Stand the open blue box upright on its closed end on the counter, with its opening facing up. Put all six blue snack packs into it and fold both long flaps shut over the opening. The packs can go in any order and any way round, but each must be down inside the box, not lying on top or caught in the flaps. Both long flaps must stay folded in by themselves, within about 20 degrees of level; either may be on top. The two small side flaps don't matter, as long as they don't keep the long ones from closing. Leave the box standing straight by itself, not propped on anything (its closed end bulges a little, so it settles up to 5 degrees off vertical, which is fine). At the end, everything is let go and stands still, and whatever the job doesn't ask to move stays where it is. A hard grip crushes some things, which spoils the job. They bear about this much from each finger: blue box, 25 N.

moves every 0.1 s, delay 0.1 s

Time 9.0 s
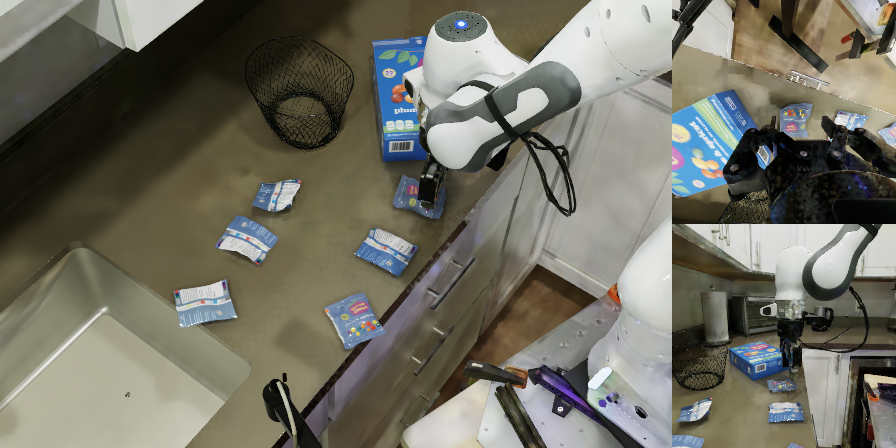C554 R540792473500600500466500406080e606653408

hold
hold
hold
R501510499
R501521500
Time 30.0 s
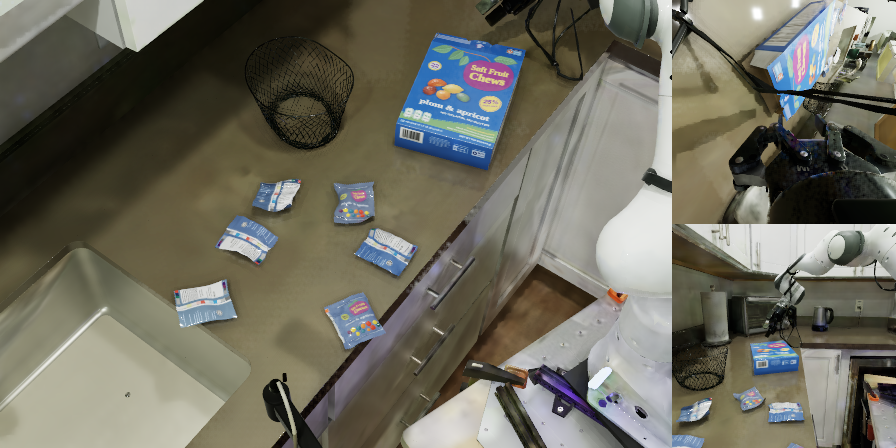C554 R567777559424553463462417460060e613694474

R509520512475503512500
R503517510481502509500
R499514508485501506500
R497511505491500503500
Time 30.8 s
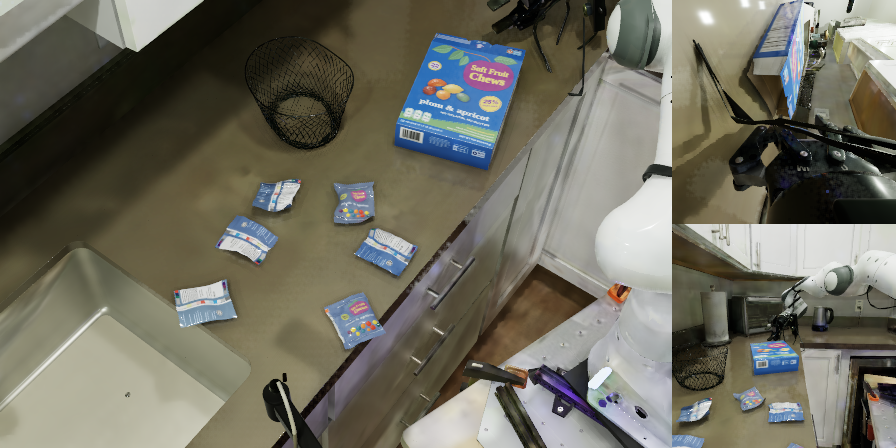C554 R571781562415529456474404486060e622718483

R498509499
R498510499
R498508499
R498505500
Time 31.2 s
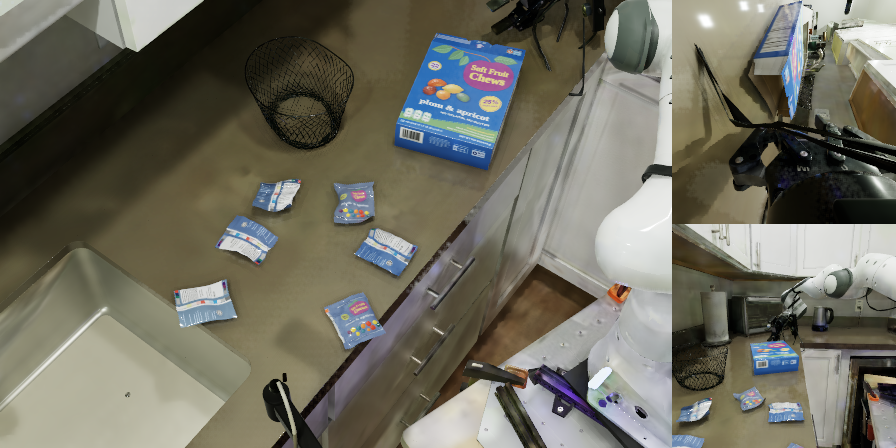C554 R570782562416529454474404488060e622721484

hold
R499498500
R501497500
R501498500
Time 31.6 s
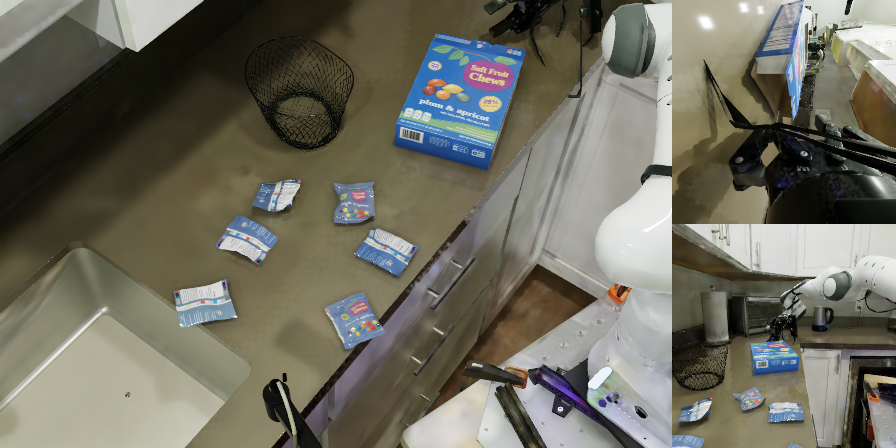C554 R570784562416529454474404488060e622723484

R502499499
hold
hold
hold
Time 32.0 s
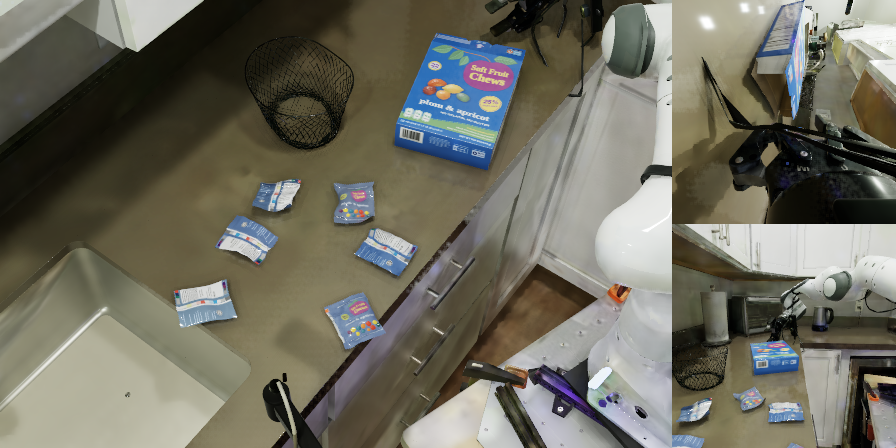C554 R570783562416529454474404488060e622723484

R499499499
R499499499
R499499499
hold
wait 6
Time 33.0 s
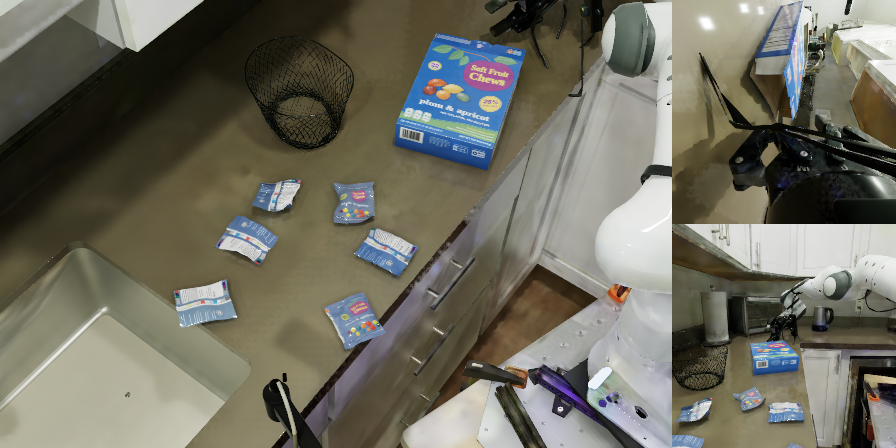C554 R570783562416529454474404488060e622722484

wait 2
R499501498
R497501496
R494503490
R492504486
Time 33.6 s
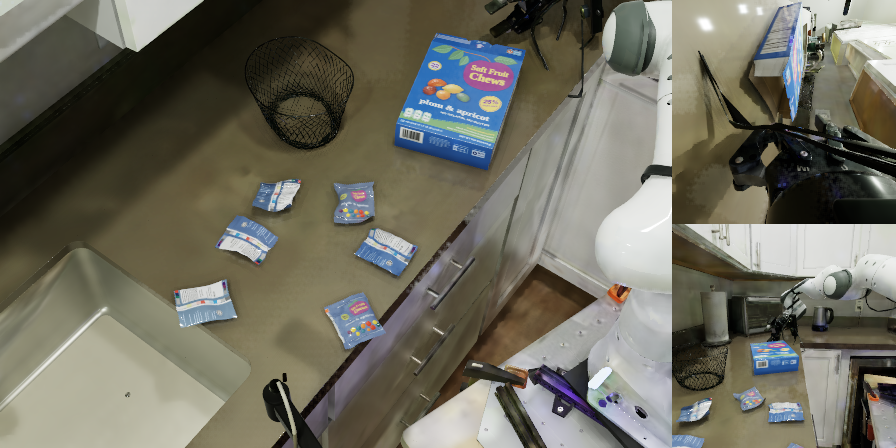C554 R570783561416528453474404489060e621720484

R489507480
R488510476
R488510472
R489511470
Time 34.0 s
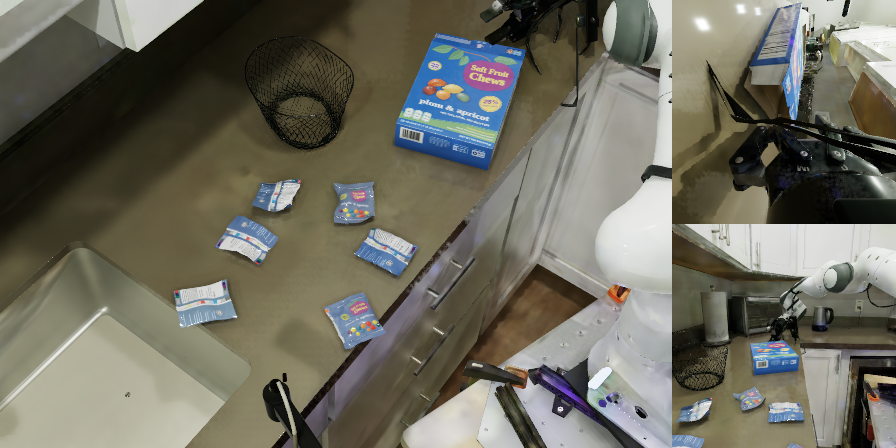C554 R567784556416527453475404490060e620714482

R492506474503501500491
R494501479504501501491
R497496485504501502482
R497493491505501503490
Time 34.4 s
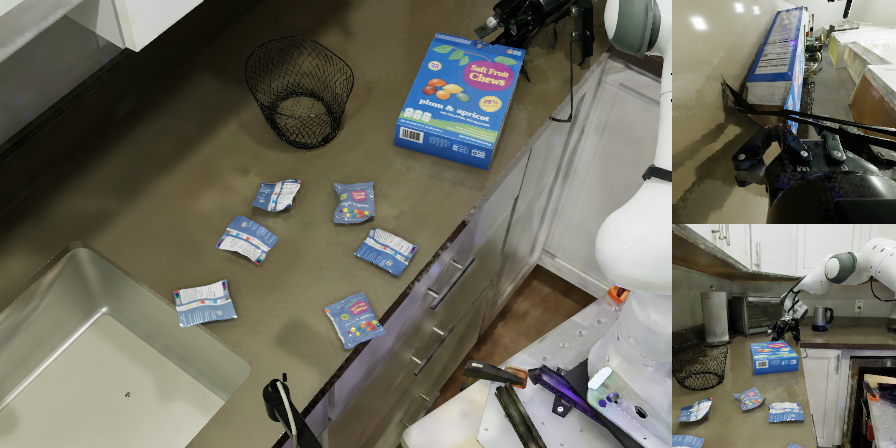C554 R564785549415526454476403490050e618706480

R497491494505501504481
R496490496505501505490
R496489497505501506481
R496488496504501506490
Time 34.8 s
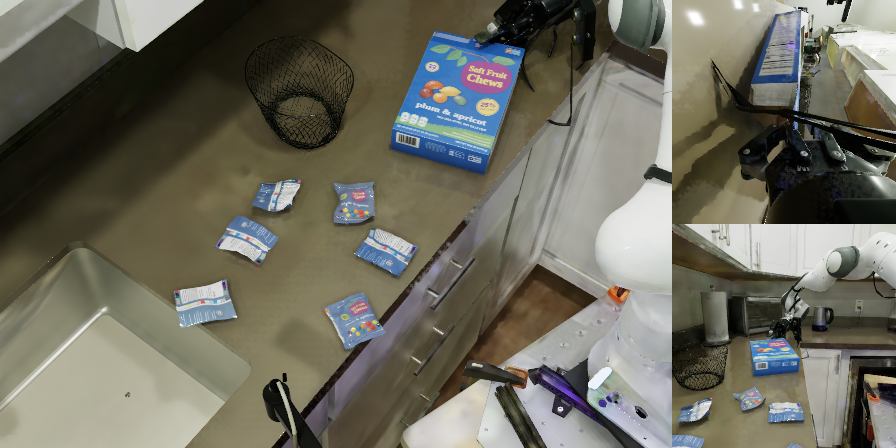C554 R564782546414524454480403487029e618702478

R495484494504501508484
R493480491505501509493
R493476488506500509487
R492473485507500509493
